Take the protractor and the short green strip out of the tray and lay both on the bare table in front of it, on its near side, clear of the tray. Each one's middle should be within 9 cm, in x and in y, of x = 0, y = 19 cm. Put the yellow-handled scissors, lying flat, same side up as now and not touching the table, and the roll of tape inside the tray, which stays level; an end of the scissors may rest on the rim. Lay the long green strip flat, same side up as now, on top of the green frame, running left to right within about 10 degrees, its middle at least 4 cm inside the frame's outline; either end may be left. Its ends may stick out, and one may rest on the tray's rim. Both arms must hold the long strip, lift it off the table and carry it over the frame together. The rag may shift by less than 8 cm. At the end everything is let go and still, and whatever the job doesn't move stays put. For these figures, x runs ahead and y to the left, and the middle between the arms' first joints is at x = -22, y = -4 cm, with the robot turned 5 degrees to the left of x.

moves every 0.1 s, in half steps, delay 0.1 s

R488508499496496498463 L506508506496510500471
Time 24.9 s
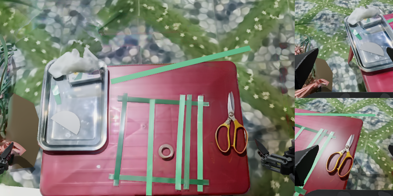C569 R572707309476557579596501528099e573661162 L404710308518556581598500479098e408664161

R474516500492494499464 L513514509494520502471
R466518502492492497473 L515522515490528505479
R466518502492490497491e551484515 L517528517488532505495e393474551
R460522501490488497500e566480522 L519530519488534505500e388466561
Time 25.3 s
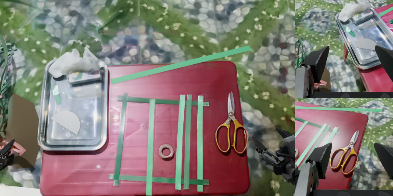C569 R568710309474561575595501532064e578661164 L407713311529560574593500464071e397663167

R454528497486486495500 L521534517488534507500
R450528497486486495500 L519532519488536507500
R452526501488488495500 L519530519488536507500
R452526501488488495500e567492546 L517530521489534509500
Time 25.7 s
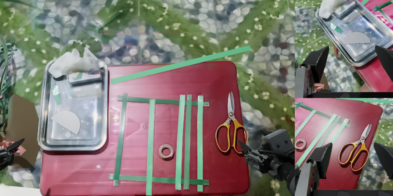C569 R560716309471569566592501540063e590659170 L412719314544567560581500441070e377657181

R452524501490486495500e596466562 L519532519491534511500e418450597
R452528499488484493500 L519530519491536511500e422442603
R452532495486486493500 L517534517491536511500
R454532495487486491500 L517532521493534510500
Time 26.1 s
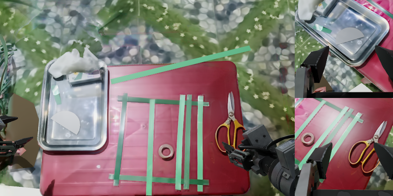C569 R549722310468576556588501548063e610652187 L418725319553575540560501420070e360647204

R454534495487486491500e588448625 L517532519493534512500
R456532495487486491500e573456634 L515530519493536512500
R458532497487486491500 L513530519493536512500
R456532497487486491500 L516528523495536514500
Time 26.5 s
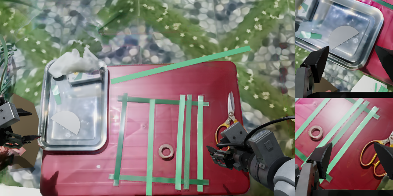C569 R541727309468582547584501555063e624644208 L421731321554581524540500408070e354642223

R458532499489486491500e525482633 L526522532499532510500
R458532497489486489500 L528524526499532510500
R458532499489486489500 L526528524499534510500
R456536497487484489500e493492635 L526526524499534512500
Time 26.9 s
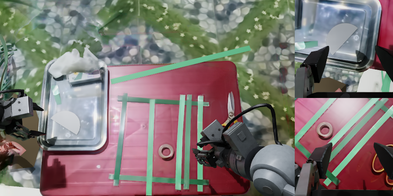C569 R532733309469587538579501561063e628642233 L425736326550586508515501401070e359657236

R456538499487484487500e481488646 L525528522499534512500
R456540499489484487500e473490642 L527528520499534510500
R458542501491484487500e464494633 L523530519501534512500e523510571
R462540502493484486500 L521530519503534512500e518498569
